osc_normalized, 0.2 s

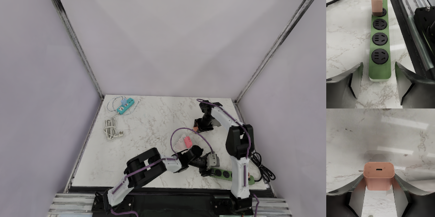R 437 -178 40, 0 1 -100, -98 -19 -1, 43. L 170 -231 72, -16 -95 -26, -99 17 1, 54. Camera -41 72 876, 62 -1 -79, 2 -100 3

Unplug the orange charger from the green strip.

[0.044, 0.026, -0.076, 0.000, 0.009, -0.081, 1.00, 0.000, 0.000, 0.000, 0.000, 0.000, 0.000, -0.24]
